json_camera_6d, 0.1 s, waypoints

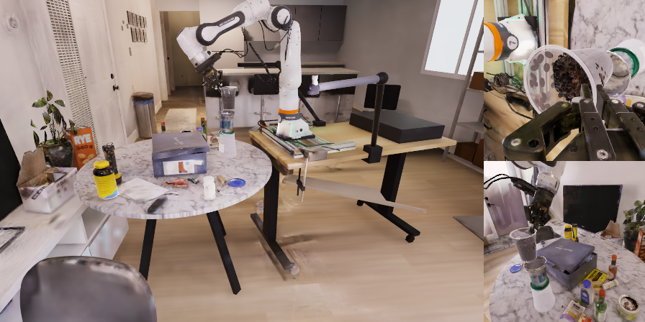R -116 -392 1560, 55 71 44, -79 62 -2, 11. Camera 635, 0 -92 -39
{"arm": {"position": [-0.116, -0.392, 1.560], "rotation": [0.285, 0.335, -0.898, -0.785, 0.619, -0.019], "gripper": 0.011}}

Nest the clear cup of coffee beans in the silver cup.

{"arm": {"position": [-0.131, -0.398, 1.573], "rotation": [0.291, 0.360, -0.886, -0.787, 0.617, -0.008], "gripper": 0.011}}
